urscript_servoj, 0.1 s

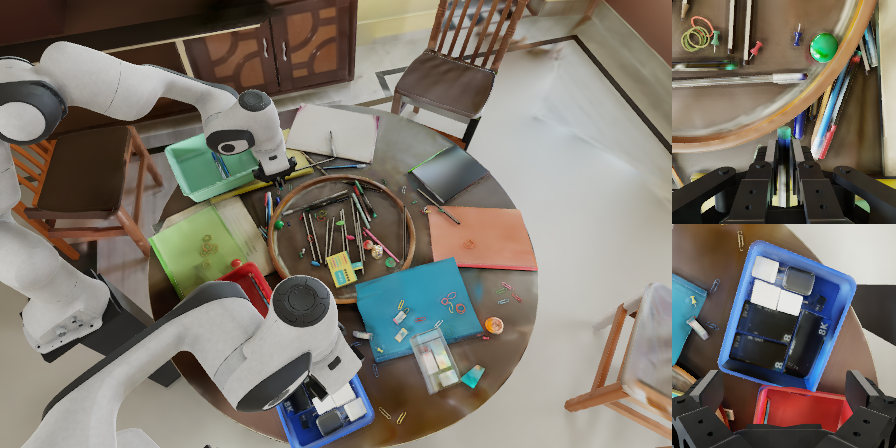R joints 1 -40 -1 -153 0 113 45, 332 -305 317, 0 0 -100, -100 -2 0, 85. L joints 21 28 -33 -113 25 139 39, 616 192 135, 8 1 -100, -93 37 -7, 9. Camera 242 -466 1122, 35 38 -86, 74 -67 0
servoj([0.0167, -0.7043, -0.0096, -2.6747, -0.0061, 1.9677, 0.7775]) # right
rq_move(0) # right
servoj([0.3717, 0.4844, -0.5819, -1.9790, 0.4334, 2.4186, 0.6879]) # left
rq_move(228) # left

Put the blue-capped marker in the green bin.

servoj([0.5243, 0.3044, -0.5845, -2.1486, 0.3481, 2.4038, 0.7632]) # left
rq_move(255) # left
